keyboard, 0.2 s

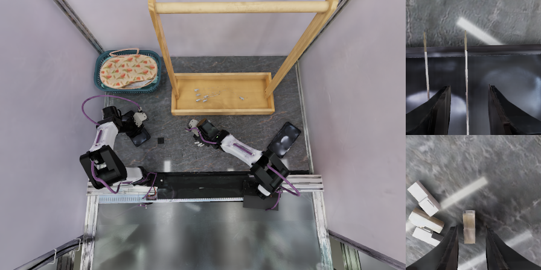R 10 982 193, -42 88 23, 49 0 87, 20. L -349 978 242, 41 87 27, 59 -3 -81, 28. Camera 1004, 0 98 21, 100 0 0

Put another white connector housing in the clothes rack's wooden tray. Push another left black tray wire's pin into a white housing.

R> x1
